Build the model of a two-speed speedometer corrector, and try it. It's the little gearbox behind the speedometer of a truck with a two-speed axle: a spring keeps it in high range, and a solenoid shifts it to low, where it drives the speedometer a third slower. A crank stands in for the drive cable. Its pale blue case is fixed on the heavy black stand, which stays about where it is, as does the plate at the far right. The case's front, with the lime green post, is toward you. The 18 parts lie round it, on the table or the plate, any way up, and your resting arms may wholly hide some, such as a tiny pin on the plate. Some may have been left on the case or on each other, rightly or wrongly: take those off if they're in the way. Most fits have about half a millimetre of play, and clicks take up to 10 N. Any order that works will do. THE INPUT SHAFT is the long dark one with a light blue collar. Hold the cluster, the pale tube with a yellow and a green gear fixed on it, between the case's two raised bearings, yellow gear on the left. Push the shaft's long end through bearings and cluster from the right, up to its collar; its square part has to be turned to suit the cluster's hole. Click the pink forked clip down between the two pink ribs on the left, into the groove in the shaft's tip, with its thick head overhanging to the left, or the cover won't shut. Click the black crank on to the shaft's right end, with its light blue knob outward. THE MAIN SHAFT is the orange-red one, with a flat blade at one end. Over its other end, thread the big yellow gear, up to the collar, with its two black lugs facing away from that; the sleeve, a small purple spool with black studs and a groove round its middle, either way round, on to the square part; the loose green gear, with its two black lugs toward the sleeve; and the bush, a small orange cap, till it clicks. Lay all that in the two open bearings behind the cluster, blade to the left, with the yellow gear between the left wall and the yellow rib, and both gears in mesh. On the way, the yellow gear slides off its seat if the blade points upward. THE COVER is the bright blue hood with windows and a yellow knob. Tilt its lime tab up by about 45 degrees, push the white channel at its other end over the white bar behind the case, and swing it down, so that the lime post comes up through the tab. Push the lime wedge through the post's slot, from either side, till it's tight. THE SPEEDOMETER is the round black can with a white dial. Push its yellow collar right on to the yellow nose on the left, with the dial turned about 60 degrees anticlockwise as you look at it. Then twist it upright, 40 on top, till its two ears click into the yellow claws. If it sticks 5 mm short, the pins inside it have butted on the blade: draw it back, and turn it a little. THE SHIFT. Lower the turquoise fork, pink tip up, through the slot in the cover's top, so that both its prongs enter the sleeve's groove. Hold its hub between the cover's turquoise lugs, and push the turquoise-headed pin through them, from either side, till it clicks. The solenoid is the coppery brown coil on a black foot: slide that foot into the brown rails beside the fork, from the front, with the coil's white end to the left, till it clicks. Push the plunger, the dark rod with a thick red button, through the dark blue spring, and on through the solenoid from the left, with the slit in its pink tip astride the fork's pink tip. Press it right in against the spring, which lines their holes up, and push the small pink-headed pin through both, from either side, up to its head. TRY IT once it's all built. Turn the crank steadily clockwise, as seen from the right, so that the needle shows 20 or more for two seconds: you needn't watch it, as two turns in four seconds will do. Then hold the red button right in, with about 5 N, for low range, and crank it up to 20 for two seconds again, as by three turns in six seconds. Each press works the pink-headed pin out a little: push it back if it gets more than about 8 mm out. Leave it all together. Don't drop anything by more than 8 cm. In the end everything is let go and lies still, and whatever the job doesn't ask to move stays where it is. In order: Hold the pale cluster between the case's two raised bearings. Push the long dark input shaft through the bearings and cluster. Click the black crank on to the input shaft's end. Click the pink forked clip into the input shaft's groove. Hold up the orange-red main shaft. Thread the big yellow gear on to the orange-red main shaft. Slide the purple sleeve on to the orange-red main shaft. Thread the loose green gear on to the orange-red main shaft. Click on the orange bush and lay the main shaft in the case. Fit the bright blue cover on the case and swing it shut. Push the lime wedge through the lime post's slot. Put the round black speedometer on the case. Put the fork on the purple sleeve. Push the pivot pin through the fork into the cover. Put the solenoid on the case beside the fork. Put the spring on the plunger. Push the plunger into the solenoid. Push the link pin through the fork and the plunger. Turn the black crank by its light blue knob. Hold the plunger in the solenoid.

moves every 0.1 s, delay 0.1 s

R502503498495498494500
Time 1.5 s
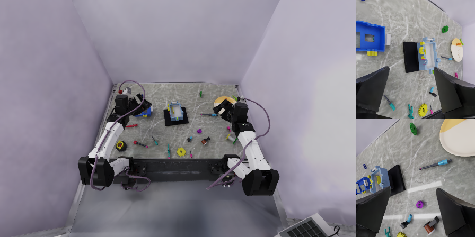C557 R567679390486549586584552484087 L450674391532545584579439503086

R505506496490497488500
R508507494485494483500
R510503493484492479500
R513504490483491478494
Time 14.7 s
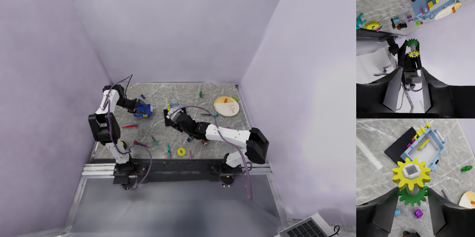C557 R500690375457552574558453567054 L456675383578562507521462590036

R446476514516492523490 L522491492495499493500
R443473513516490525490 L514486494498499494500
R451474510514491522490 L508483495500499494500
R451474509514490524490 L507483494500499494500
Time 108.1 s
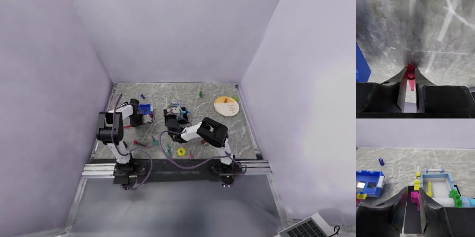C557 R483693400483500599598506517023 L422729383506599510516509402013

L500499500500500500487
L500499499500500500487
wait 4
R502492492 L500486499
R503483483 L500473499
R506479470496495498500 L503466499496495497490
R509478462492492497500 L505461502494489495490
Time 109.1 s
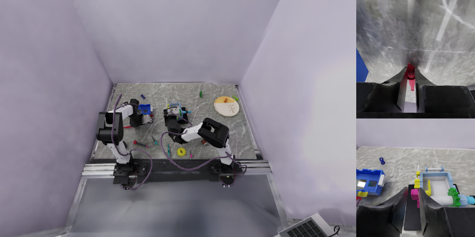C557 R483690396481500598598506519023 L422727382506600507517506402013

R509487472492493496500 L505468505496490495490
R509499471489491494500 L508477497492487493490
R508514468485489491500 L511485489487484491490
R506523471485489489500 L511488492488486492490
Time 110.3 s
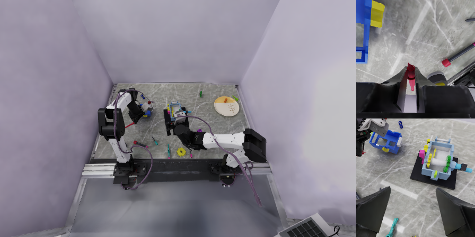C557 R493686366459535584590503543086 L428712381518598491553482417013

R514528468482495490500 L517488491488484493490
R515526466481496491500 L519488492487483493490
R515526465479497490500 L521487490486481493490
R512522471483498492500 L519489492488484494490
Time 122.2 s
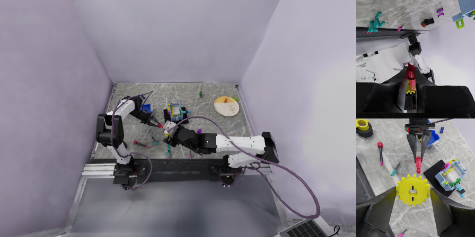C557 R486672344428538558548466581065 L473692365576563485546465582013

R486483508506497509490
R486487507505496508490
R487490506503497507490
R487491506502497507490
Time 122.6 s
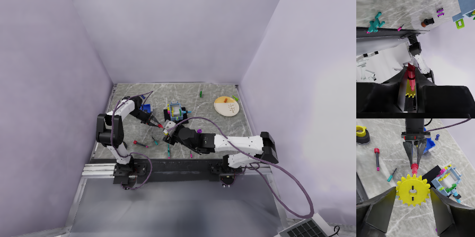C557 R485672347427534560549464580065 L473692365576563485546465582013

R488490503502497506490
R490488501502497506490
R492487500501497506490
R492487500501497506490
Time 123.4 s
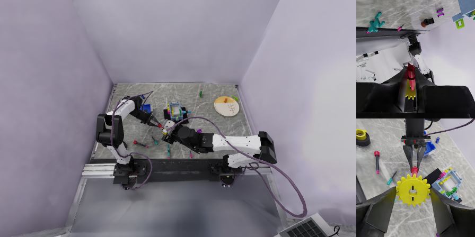C557 R482671348425532558548465580065 L473692365576563485546465582013

R497493500501499503490
R498495500
R500497500
hold
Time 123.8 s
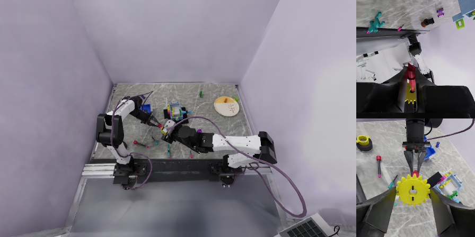C557 R481669347424529558548466581065 L473692365576563485546465582013

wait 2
R501501502
R500502504
R500503505499501499490
R499504505
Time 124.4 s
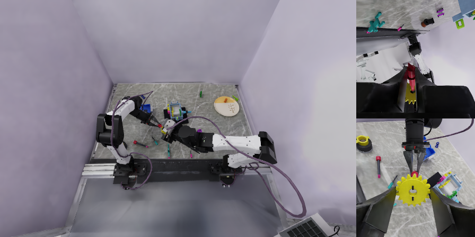C557 R482669348424529558549466580065 L473692365576563485546465582013

R498504503
R497504502
R498503501
R498502501
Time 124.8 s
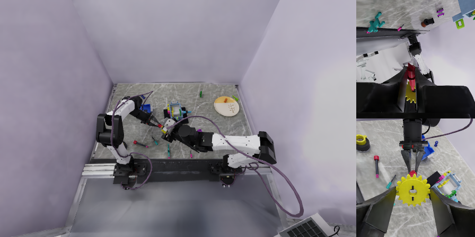C557 R482670349425530559549466580065 L473692365576563485546465582013

R498501501
R498501500
hold
hold
hold
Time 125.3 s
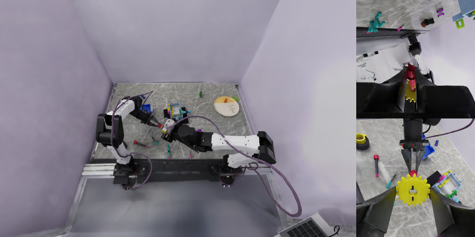C557 R481671349425530559549466580065 L473692365576563485546465582013

R499498500
R499498500
R499498500
R499497500
R499497500
R500498500
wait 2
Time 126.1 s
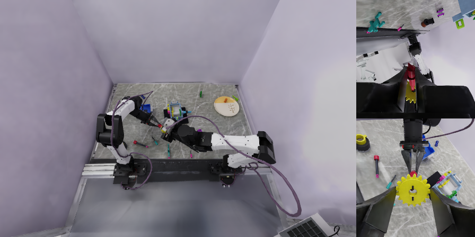C557 R481670349425530559549466580065 L473692365576563485546465582013

hold
R500501500
hold
R499502501
R499502502
R498503503
R498504503
R497505504
R496506505
R496507505
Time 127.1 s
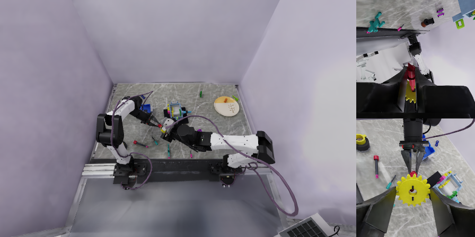C557 R480671350425530558549466580065 L473692365576563485546465582013

R495508506
R495509505
R496508505
R496509505
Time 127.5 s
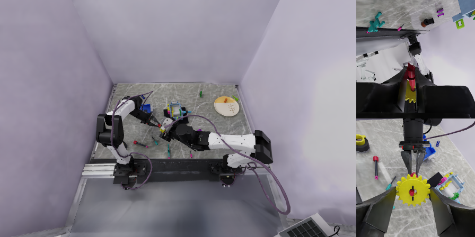C557 R479673352425530558549467581065 L473692365576563485546465582013

R497509506
R497509506
R497509506
R497509506
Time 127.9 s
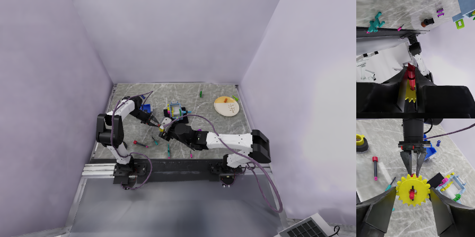C557 R477674353425531558549467581065 L473692365576563485546465582013

R497509505
R497510506
R496510506
R497510506
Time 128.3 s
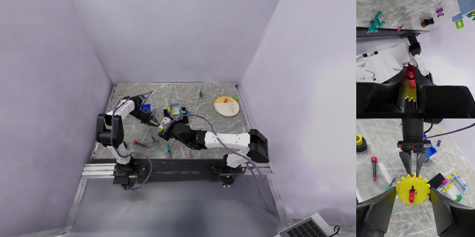C557 R476676354425531558549467581065 L472692366576564485545465582013

R497512507
R496512507 L503499498
R496512508 L503498497
R495511508 L503497496
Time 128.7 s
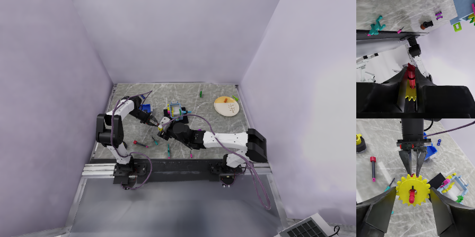C557 R475678356425532558549467581065 L472692366575564486546465582013

R496509508 L503497497
R497507506503499501490 L502498499
R497507506503499500490
R497508507503499500490
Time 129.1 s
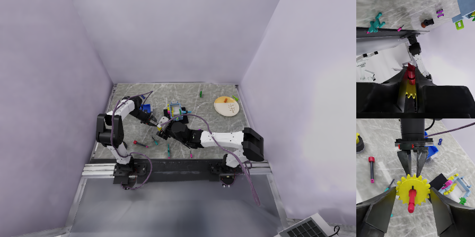C557 R474680358425532558549468581065 L473692365576563485546465582013

R497507506
R496508507
R497508506
R497507506
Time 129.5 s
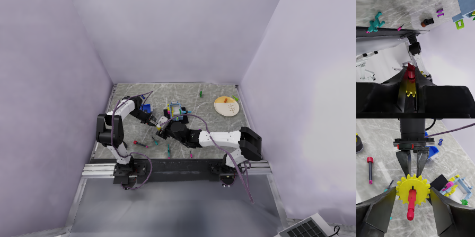C557 R473682359425531558549467581065 L473692365576563485546465582013

R497507506
R497507506
R497507506
R498505505
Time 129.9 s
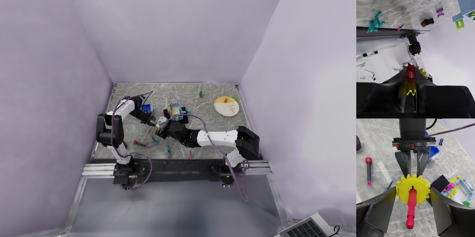C557 R471684360425531558549467581065 L473692365576563485546465582013

R499503503
R500501502
R501501502
R501501502
R501501502
R501501502
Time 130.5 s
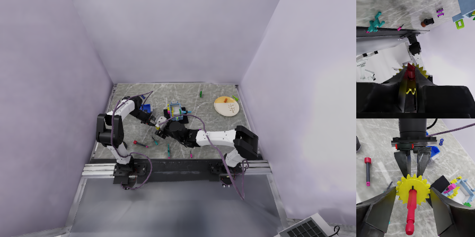C557 R471684361425531558549467581065 L473692365576563485546465582013

R501501502
hold
hold
hold
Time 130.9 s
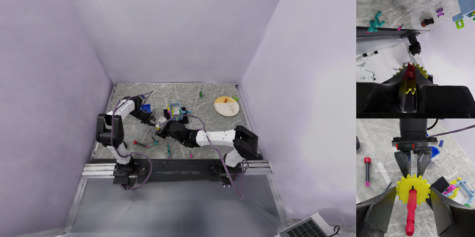C557 R471685361424530558548466581065 L473692365576563485546465582013

hold
hold
R501500500500501500515
R501500500500501500515
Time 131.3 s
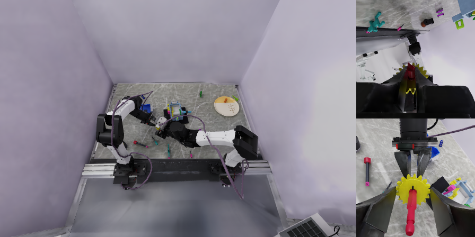C557 R471685361424530558548466581065 L473692365576563485546465582013

R501500500500501500515
R501503500
R502505499
R502505499
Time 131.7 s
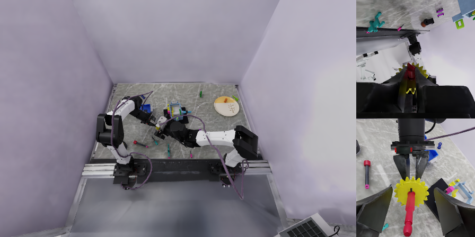C557 R470683361424528558549466580079 L473692365576563485546465582013

R502505498
R505502494
R507498489
R514489481
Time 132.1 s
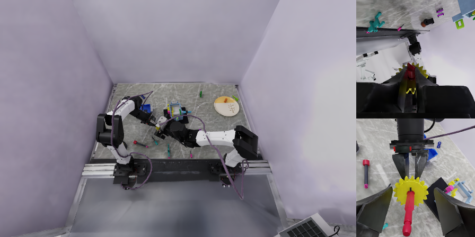C557 R471684362425529559549466580079 L473692365576563485546465582013

R522479476
R527472471499499500500 L498500500501494499490
R529470472499499499500 L497500500503487498490
R537485481496500492500 L496500498503483497490
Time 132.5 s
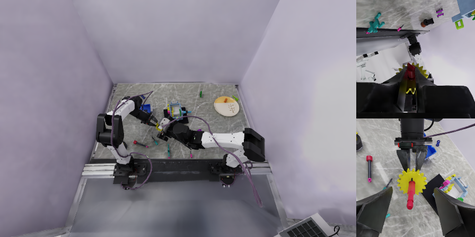C557 R477676355424528559549465580079 L473694365576563486544465583013

R544501488494500485500 L496494498505481495490
R545510493493500482500 L498489503507483494490
R547514497492499482500 L500490504506484492490
R547514501492497484500 L500491505504484491490
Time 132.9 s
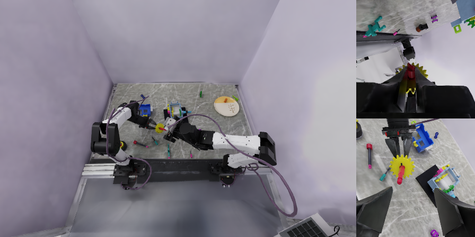C557 R490677353430540559545461580079 L471694362578563500531462587013

R548513502491496485500 L500491504504484490490
R533509498493495490500 L501490505504488492490
R532514497492494491476 L502488506504492493490
R532518498491493492476 L502488506503496494490
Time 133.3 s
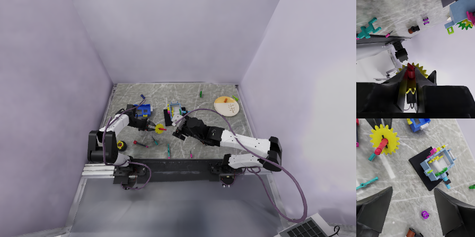C557 R502679357435551557542462582074 L471694363580560511519459589013

R539522502490494491482 L502491504502497495490
R530518499492495493500 L502492501501498496490
R527519497491493494500 L501493500501498496490
R526522497490492495500 L501493499501499497490
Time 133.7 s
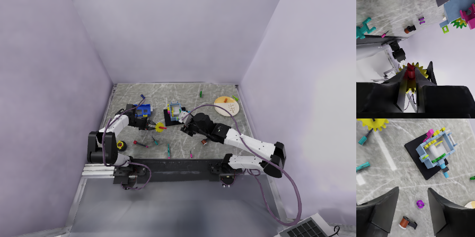C557 R512683361439558554540464584055 L471694364580558513516458589013

R533527501488492496500 L501494499
R526520499491493497500 L501496500
R522520496490491499500
R520521496490490501500
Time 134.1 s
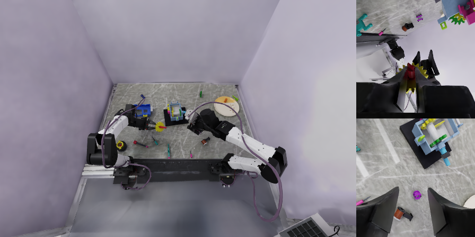C557 R523690365442565549539470587055 L471692364582556514515456589013

R526526499488491501500
R520521498490493501500
R515523496490491503500
R513527496489491505500
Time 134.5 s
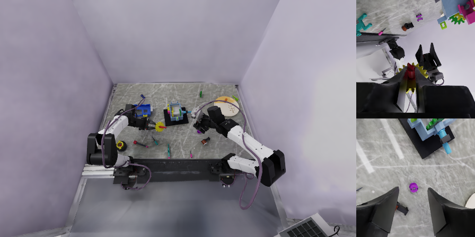C557 R532695369442569544539476589055 L471692364582556514515456589013

R519535500487492506500
R514526499489494505500
R505522498491492508500
R500518497493492510500
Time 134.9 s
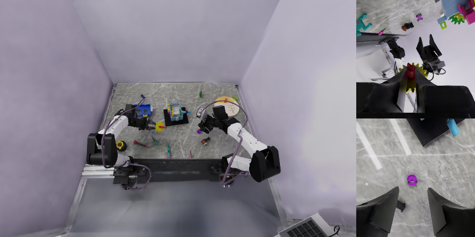C557 R540704372442572537540487591055 L471692364582556514515456589013

R501520498493493510500
R503520499493495510500
R498513498496494509500
R493509497497494509500
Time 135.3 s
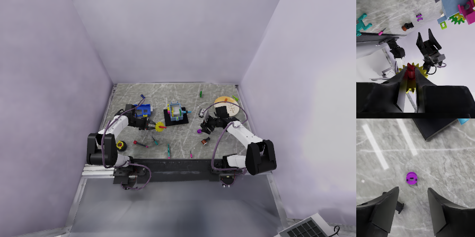C557 R543711373438572531540495591055 L471692364582556514515456589013

R491507496498495508500
R490508495498495507500
R491508495498496507500
R491508495498496506500
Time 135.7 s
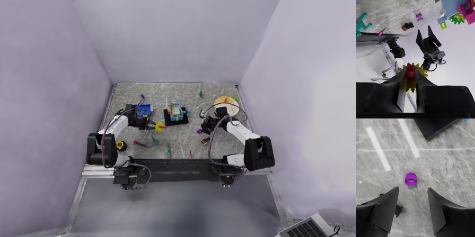C557 R543714373436570530539497592055 L471692364582556514515456589013

R492508496498497506500
R492506496498497506500
R492503495498497506500
R492501494497497506500
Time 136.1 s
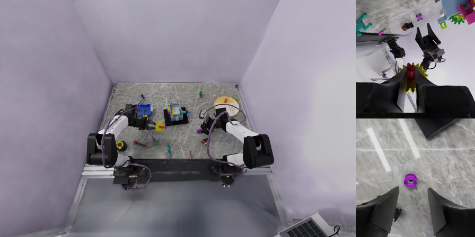C557 R542716374435570530539497592055 L471692364582556514515456589013

R492499494497497506500
R493500493497497505500
R493500493497497505500
R493499493497497505500
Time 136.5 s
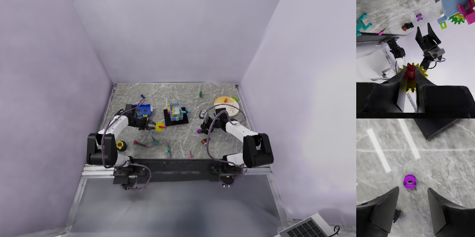C557 R542716374434569530539497592055 L471692364582556514515456589013

R494499493497497504500
R496500494497498503500
R498501495
R499501496
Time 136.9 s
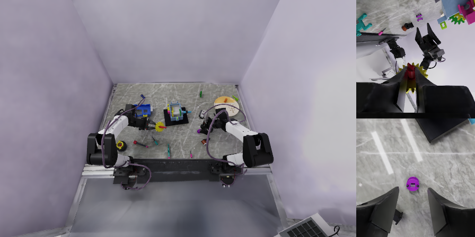C557 R540716373431567527537500593055 L471692364582556514515456589013

R500502497
R501502498
R501502498
hold
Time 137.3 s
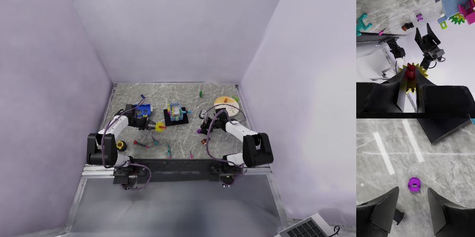C557 R540716372431567526536501593055 L471692363582556514515457589013

hold
hold
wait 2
R499508502501501500500
R497515503
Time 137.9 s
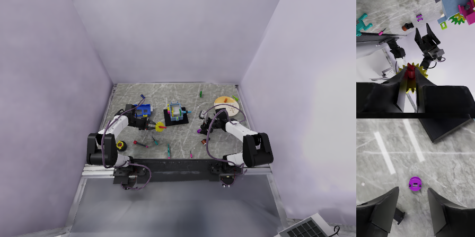C557 R540717371431567526536502593055 L471692363581556514515457589013

R496519504502501501500
R495516508503501501500
R495509511505502501500
R494505513506501501500
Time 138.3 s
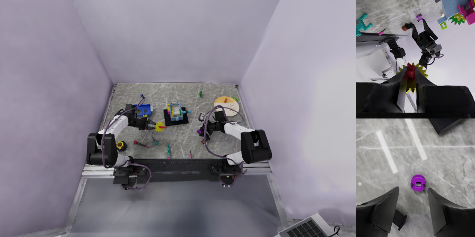C557 R541723370431568525538505593055 L471692363581556514515457589013

R493504511505501500500
R495504510504501500500
R495505509504501500500
R497506509504501499500
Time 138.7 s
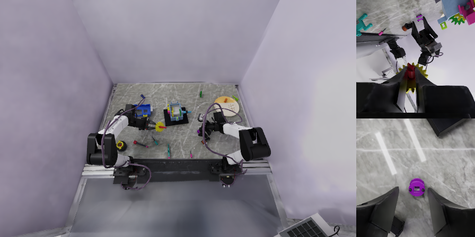C557 R539725371430567526537504593055 L471692363581556514515457589013

R497505508504501499500
R497502508504501499500
R498499508504501499500
R499498508503501499500
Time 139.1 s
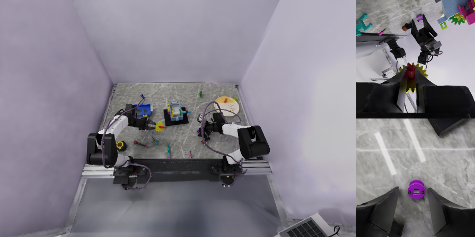C557 R539727372430566526537503593055 L471692363581556514515457589013

R499499507503501499500
R499499506
R499498506
R500498504
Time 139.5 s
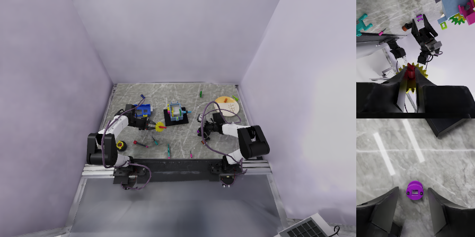C557 R538727373430566527537501593055 L471692363581556514515457589013

R500499503
hold
hold
R500499500500500500460
